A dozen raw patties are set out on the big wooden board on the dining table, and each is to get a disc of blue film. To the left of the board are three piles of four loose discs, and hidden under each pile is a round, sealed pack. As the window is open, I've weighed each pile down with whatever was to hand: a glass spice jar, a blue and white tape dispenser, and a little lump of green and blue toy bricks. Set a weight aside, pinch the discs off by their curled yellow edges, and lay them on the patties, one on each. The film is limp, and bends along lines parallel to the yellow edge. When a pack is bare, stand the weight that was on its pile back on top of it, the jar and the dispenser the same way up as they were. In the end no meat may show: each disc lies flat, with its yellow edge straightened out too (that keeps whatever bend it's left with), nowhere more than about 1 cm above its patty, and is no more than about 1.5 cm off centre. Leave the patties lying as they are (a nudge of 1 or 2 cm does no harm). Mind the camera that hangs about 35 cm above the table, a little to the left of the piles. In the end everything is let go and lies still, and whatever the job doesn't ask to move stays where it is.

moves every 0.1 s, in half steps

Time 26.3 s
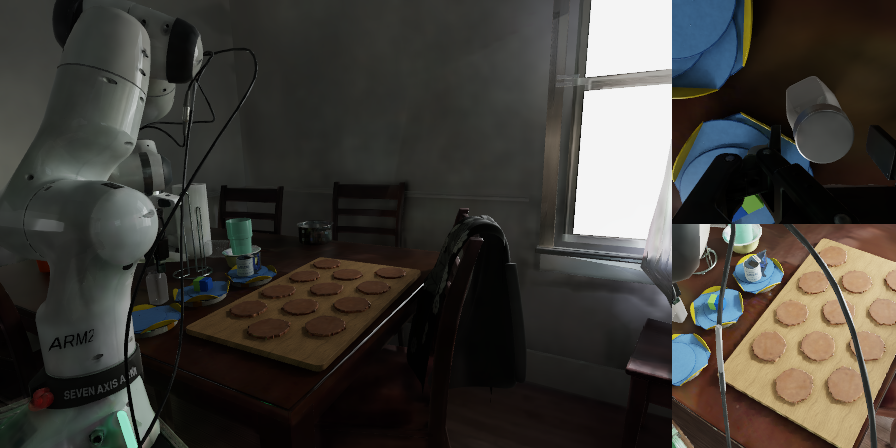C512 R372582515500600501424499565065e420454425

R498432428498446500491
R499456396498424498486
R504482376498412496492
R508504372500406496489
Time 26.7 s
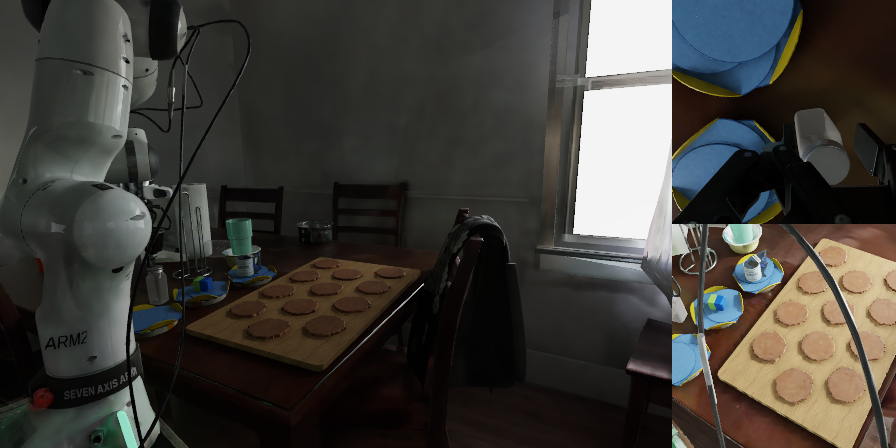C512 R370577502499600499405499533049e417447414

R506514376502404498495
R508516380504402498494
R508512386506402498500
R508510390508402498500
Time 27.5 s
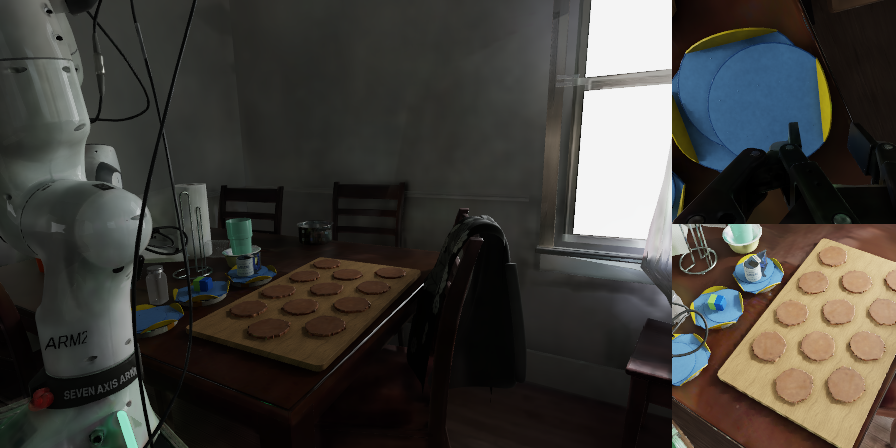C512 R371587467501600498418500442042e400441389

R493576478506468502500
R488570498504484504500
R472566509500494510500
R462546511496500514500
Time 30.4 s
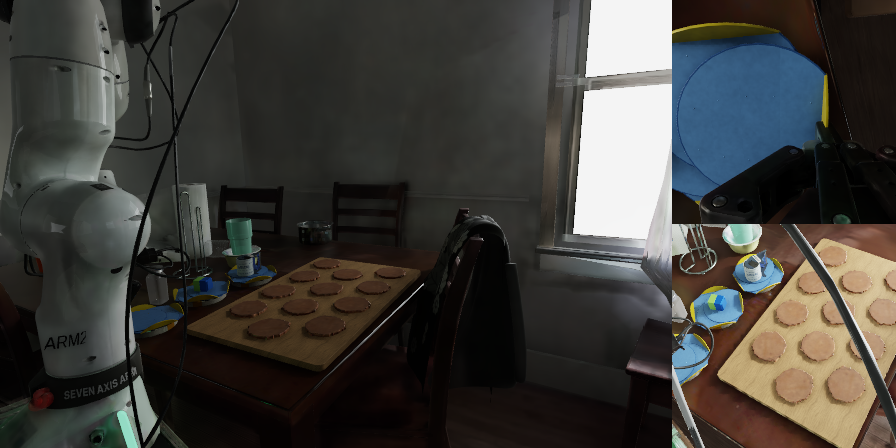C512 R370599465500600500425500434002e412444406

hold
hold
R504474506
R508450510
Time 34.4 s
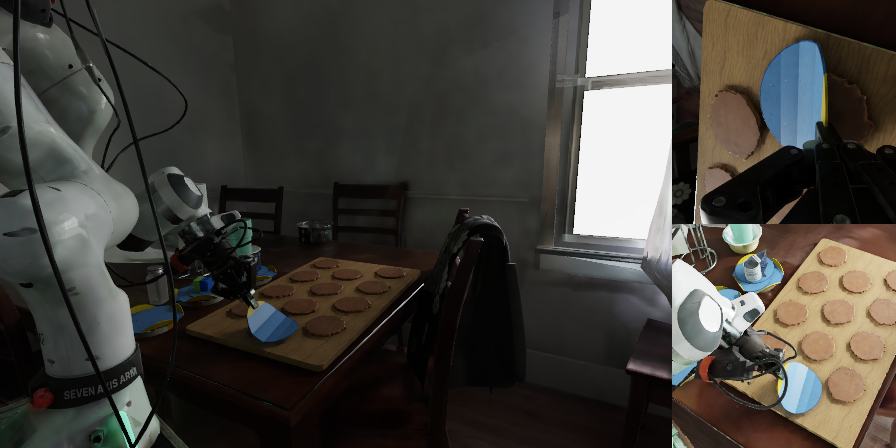C512 R453588459554583487420556521002e379450397

R489514520
R491508520
R493506520
R493504518
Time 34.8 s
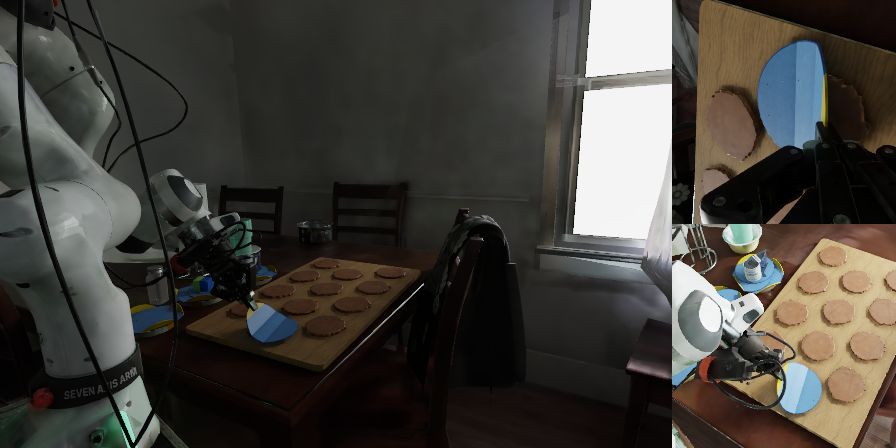C512 R453589459555583487420556521002e379450398

R493504518
R491504518
R493504516
R492504512
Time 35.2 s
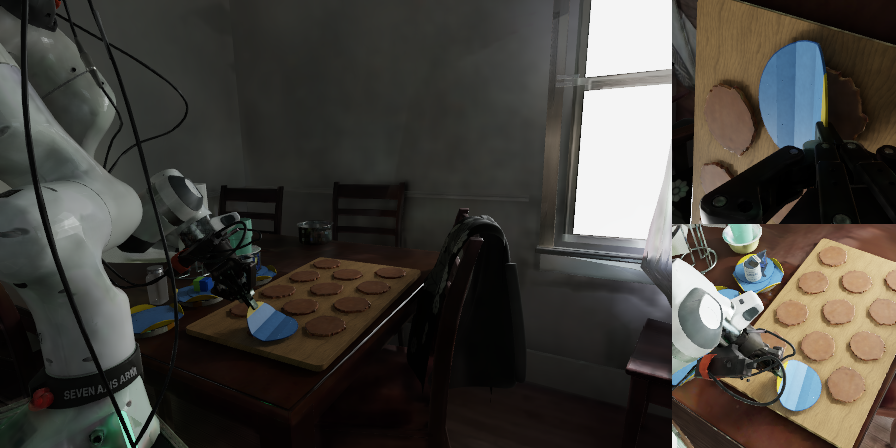C512 R453589461555583487420556521002e379450399

R494504506
R494504500
R496502498
R496502496
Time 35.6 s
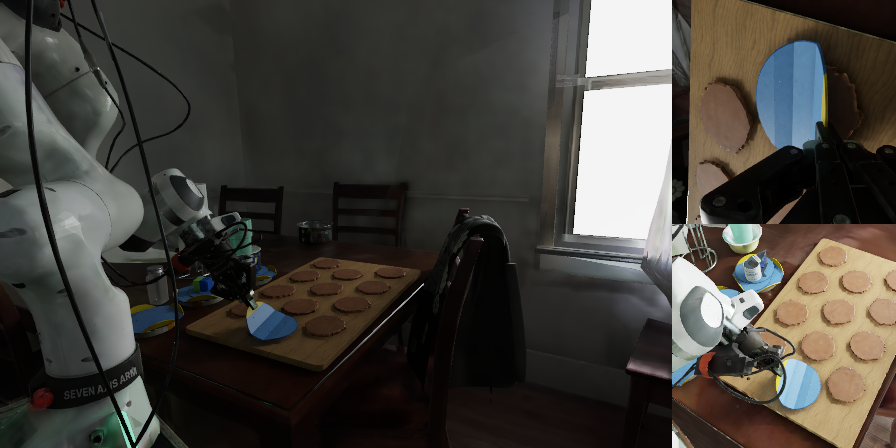C512 R452589462553584488419555521002e380450399

hold
hold
R502498496
R502498496
R502498496
R502498496
R502498496
R502498496
R502498498
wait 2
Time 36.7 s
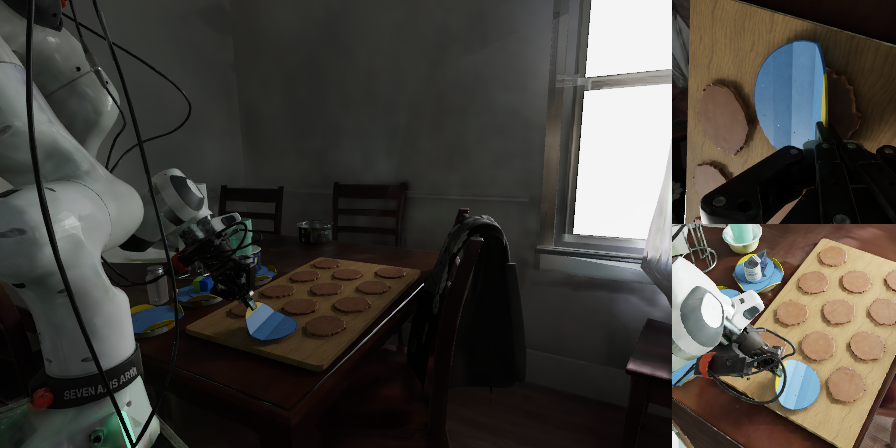C512 R452590462553584487419555521002e380450400

hold
R500508500
R498516500
R498516500500500500516
R500514502500500500516
R500510504502500500513
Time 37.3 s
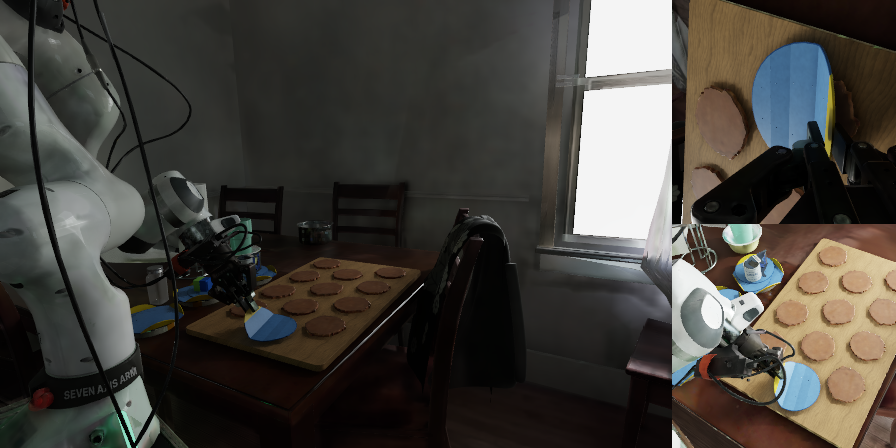C512 R452591461553584486419555520016e380450400

R500508506
R500508508
R500508508
R500506508
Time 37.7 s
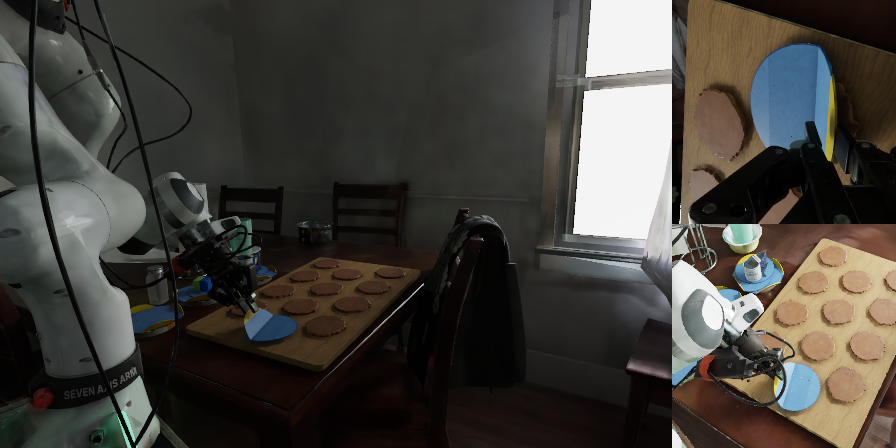C512 R452592461553584486419555519018e380450401

R500502510
R500500508
R500498506
hold
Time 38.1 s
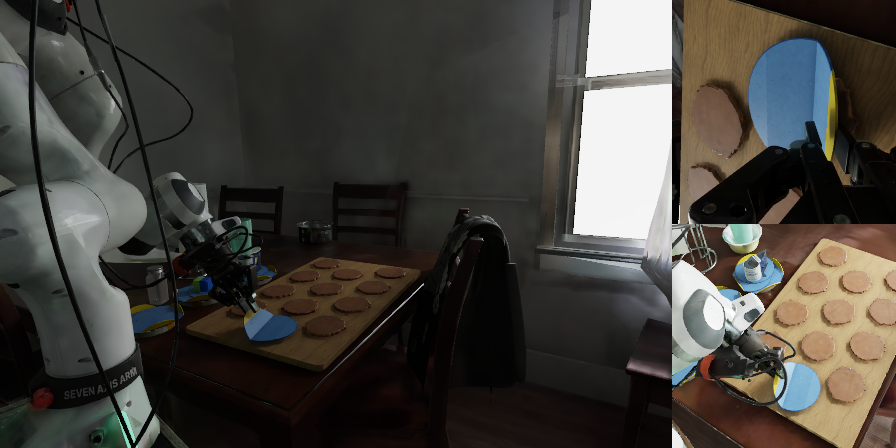C512 R452592462553584487418554520018e380450401

R482478505502502500509
R466456507502502502509
R418444507510512514517
R374440504517524525510
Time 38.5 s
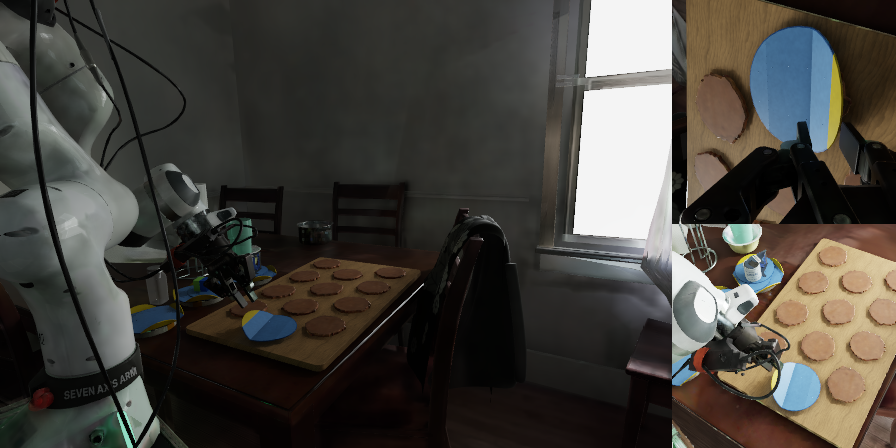C512 R447586465552585491418552524033e380449394

R330464495521538541511
R309488486524546551500
R303504480522552559500
R305512474520554563500
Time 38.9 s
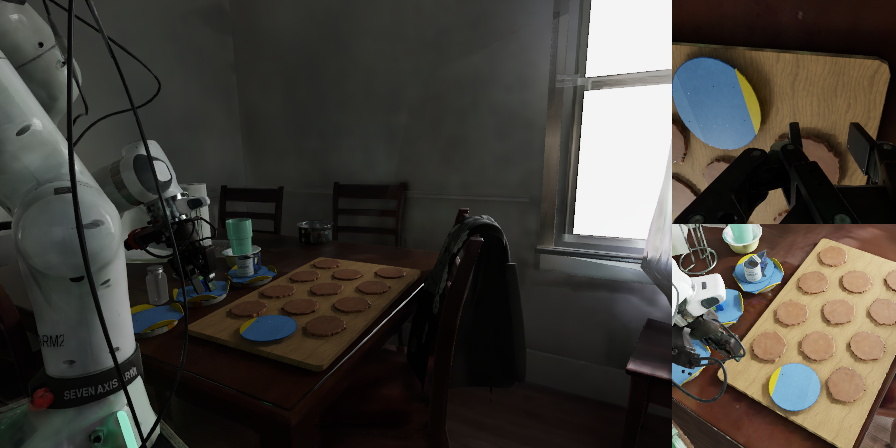C512 R421581469530595498417527548041e383446380

R319534470514554562500
R331552469510550560500
R385582472503536544500
R435604472499522528500
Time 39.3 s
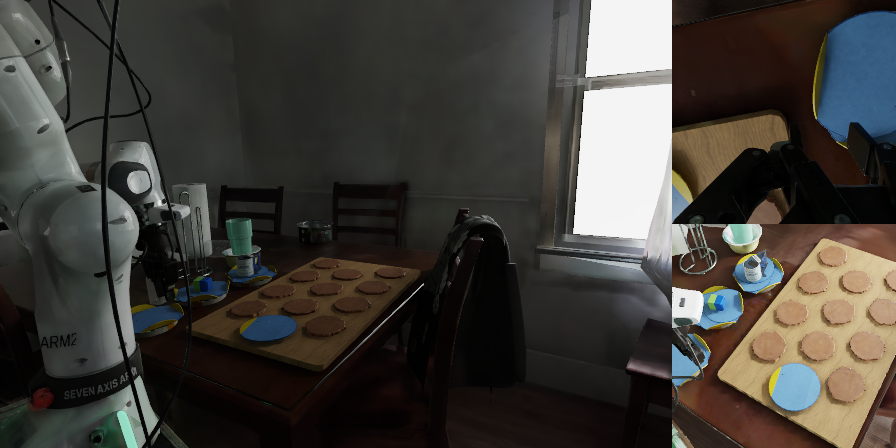C512 R399586468508600504425503566041e390443379

R467606471493512520500
R477596473491508516500
R477564479491506516500
R473540483495504516500
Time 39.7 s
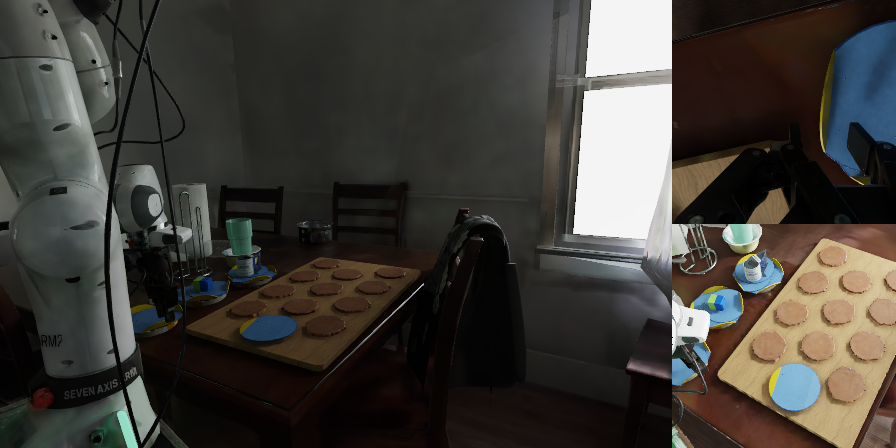C512 R399597467505600502427502569041e402442395

R473522483494502514500
R479512483494502508500
R485508482496500504500
R491506484
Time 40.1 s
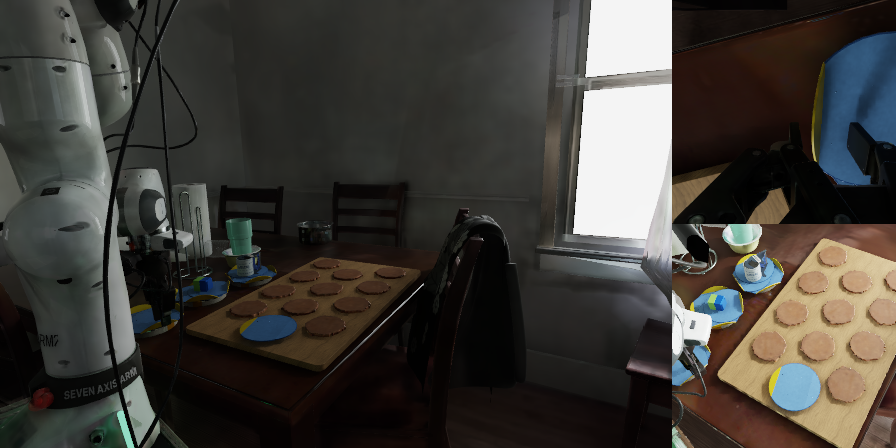C512 R397598467501600502428500569041e408442398

R496506486
R498506486
R498506488
R498504490
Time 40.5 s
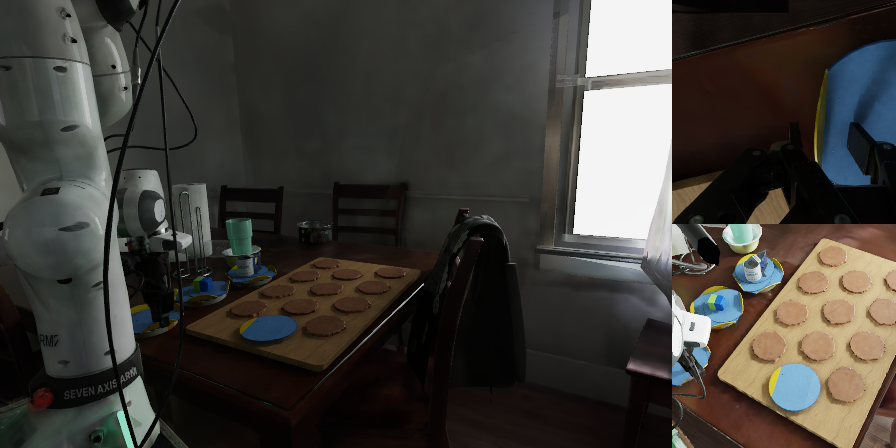C512 R396599465501600501427500569041e408442398

R498502494
hold
hold
hold
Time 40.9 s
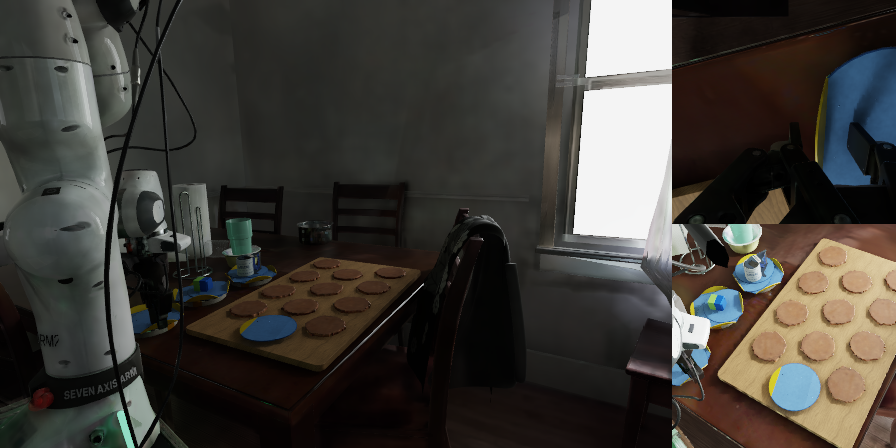C512 R395599465500600500428500569041e408442398

R504500502
R504500502
R506500502
R504500502
R504500502
R504500502
R504500502
R504500502
R504500502
R504500502
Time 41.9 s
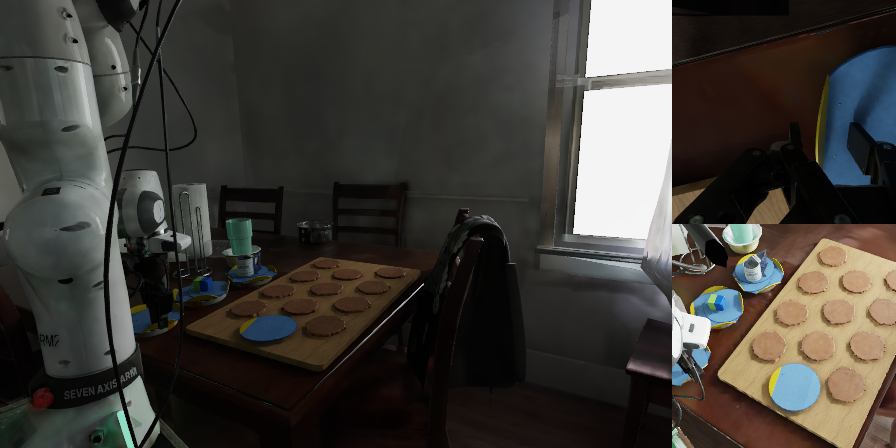C512 R396599465500600500428500569041e409442398

hold
hold
hold
hold
hold
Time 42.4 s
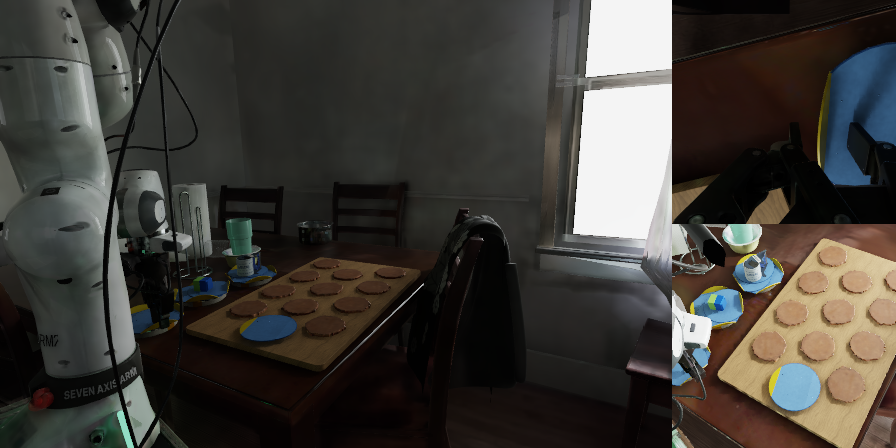C512 R396599465501600501427500569041e409442398

R498500500500502502460
R498500500500502502460
R498500500498502502463
R496500498498502502473
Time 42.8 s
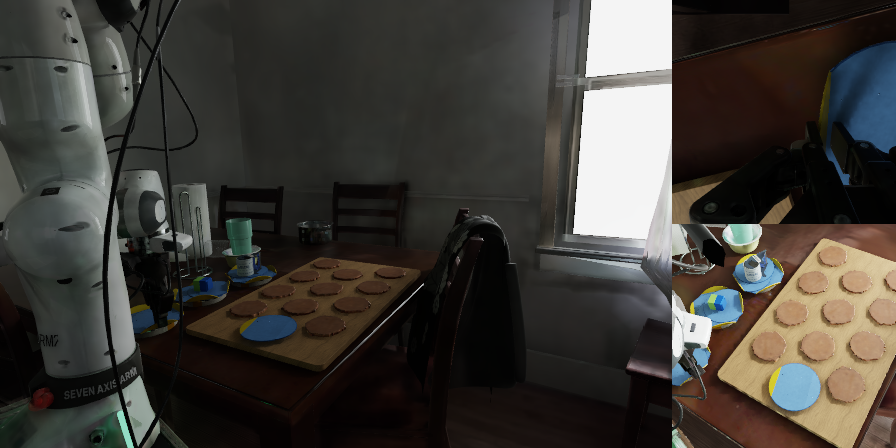C512 R396599465501600501428500569011e409442398

R496500498498502502484
R496500498498500500494
hold
hold
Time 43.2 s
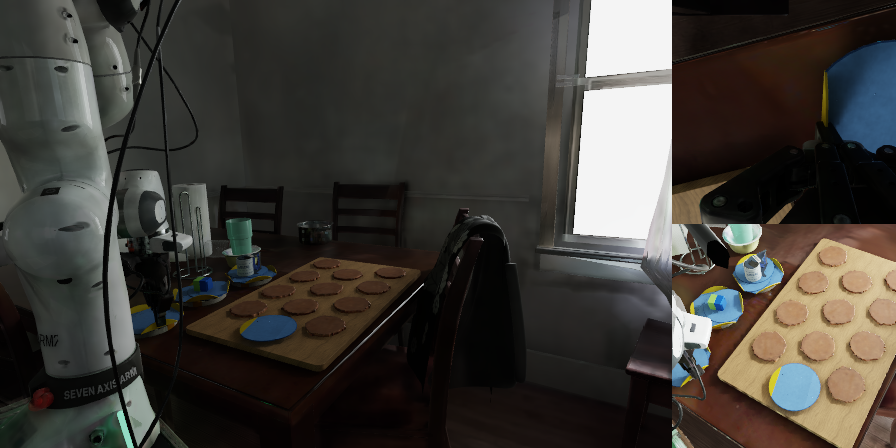C512 R396599465500600500428500569002e409442398

hold
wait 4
R500472500
R500446500
R506398502e353508333
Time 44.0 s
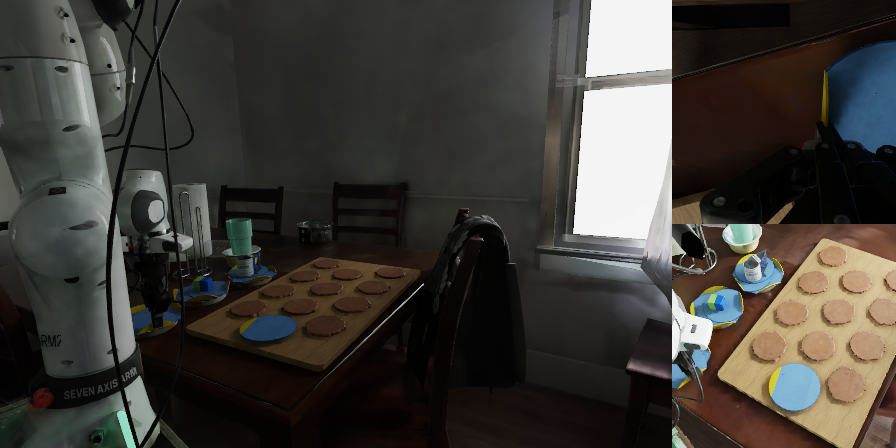C512 R395598462497600496430501571002e405442394

R512352508508494494498e339522277
R527318515514492494498
R540304515518490493498
R588344513518488501498
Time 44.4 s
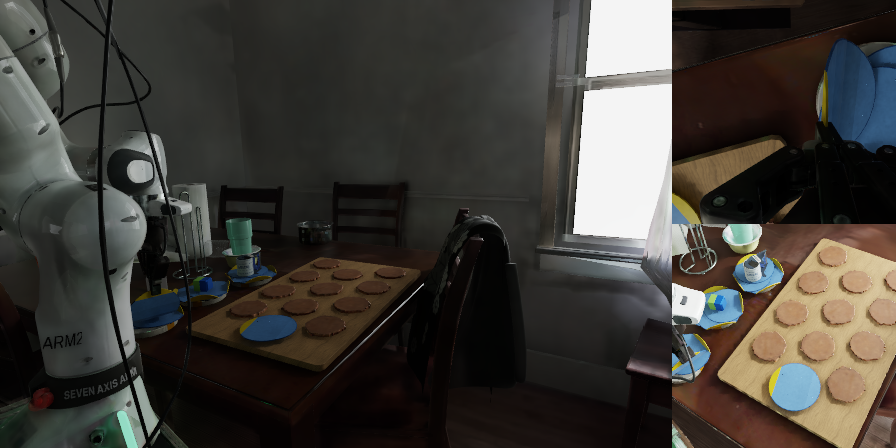C512 R397577465498600497428501570002e389444371

R629388514518484509498
R659444517517482517498
R675484518515482522498
R681508518513480522498
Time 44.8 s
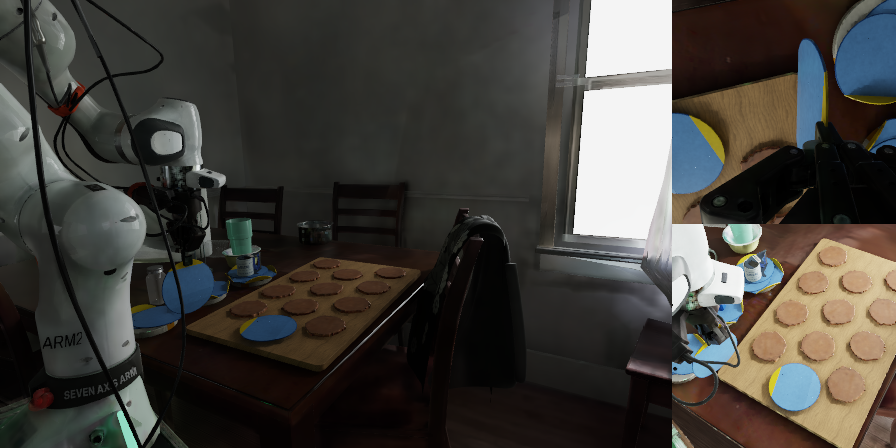C512 R418564468491599506424489564002e388445364

R681518524513480522498
R679520534515478520498
R679520540517478519498
R684522544517478517498
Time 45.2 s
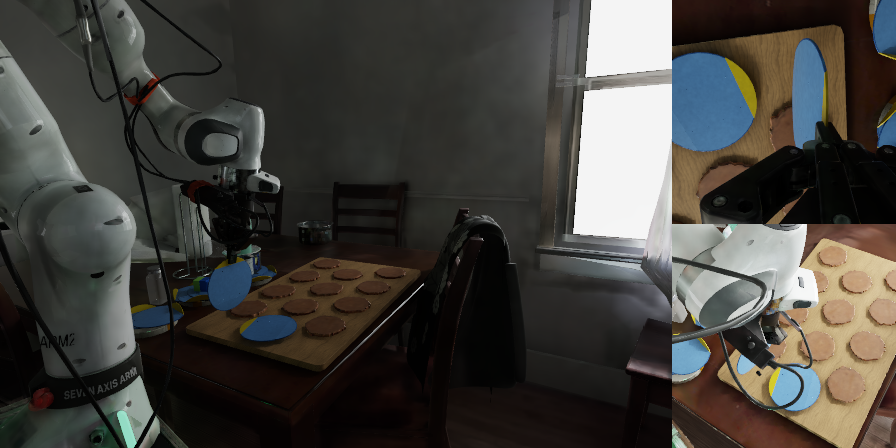C512 R442564471479597512421476556002e400441376

R685524542517478517498
R671532525512482514498
R654540503506484510498
R622548484504488510498
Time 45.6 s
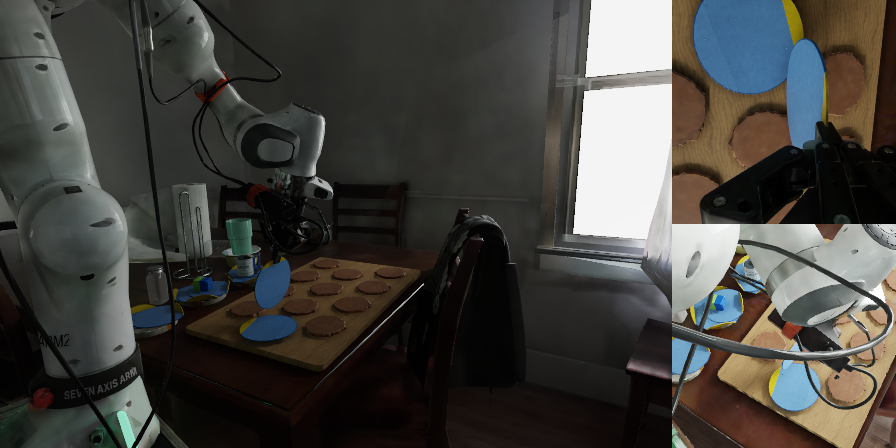C512 R465567474472594518419466548002e417440387

R595550473504492510498
R587550461506494514498
R587548455509494516498
R594548451511496518498
